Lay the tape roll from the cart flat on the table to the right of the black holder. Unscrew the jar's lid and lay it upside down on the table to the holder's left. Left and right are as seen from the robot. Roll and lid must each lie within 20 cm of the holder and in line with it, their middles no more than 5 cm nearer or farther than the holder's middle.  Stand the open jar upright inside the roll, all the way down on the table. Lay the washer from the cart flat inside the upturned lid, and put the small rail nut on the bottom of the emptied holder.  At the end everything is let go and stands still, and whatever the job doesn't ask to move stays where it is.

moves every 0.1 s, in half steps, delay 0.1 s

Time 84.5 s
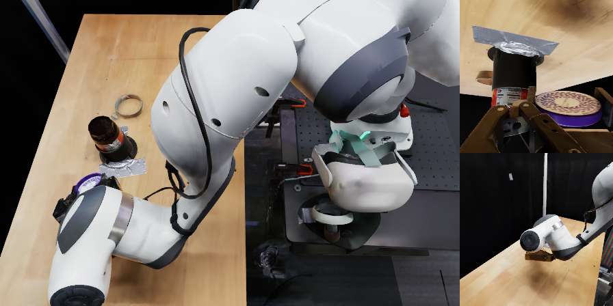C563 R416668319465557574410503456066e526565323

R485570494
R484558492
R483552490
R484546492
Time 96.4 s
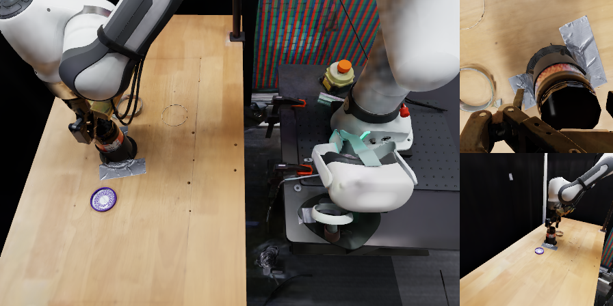C563 R423660351503600500475500403088e527542370

R482530499
R482532499
R482532499
R481526502
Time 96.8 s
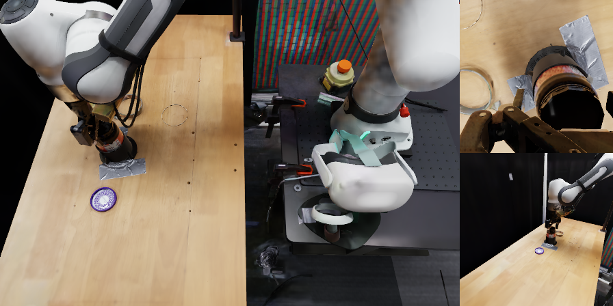C563 R423663351503600499475500403088e527543370

R481520502
R481516502502500506500
R480514500502500506500
R482514499502500506500
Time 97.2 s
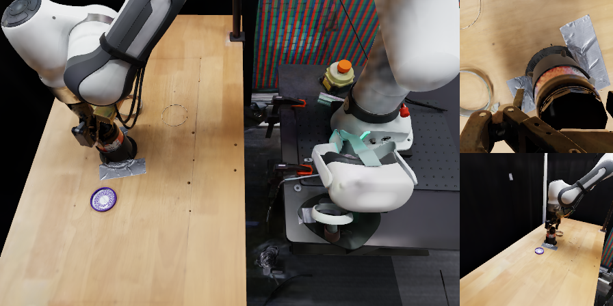C563 R423664351502600499474500403088e526544371

R484514499
R489510498
R493504498
R495500496
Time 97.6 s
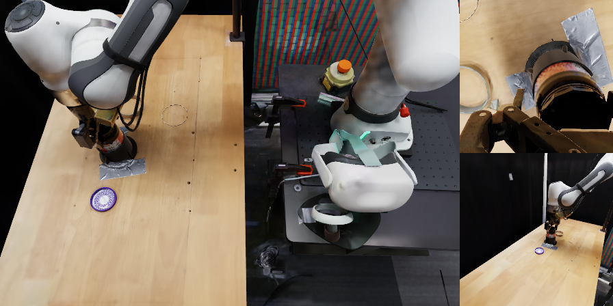C563 R422666351500600500475500403088e525545371

R495496496
R496496498
R497496500
hold
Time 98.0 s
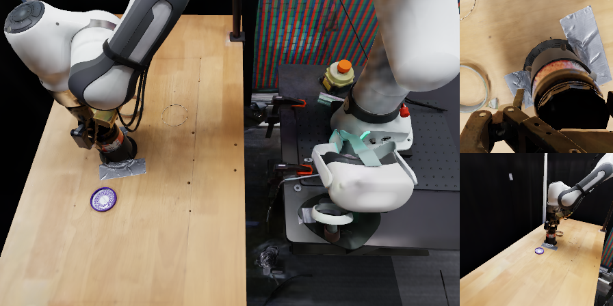C563 R421666351500600500474500403088e525545371

hold
hold
hold
R503500500499500498460
R503500500499500498460
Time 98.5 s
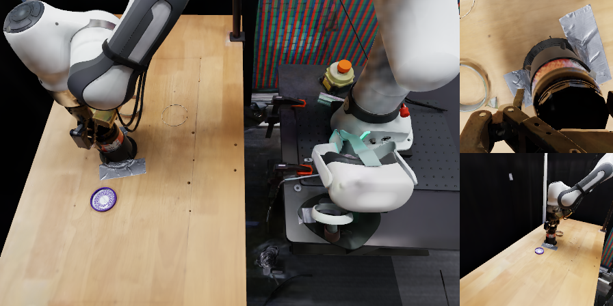C563 R421666351499600500474500403086e525545371

R503500500499500498460
R503500500499500498460
R502500503500500497460
R504500502500500497460
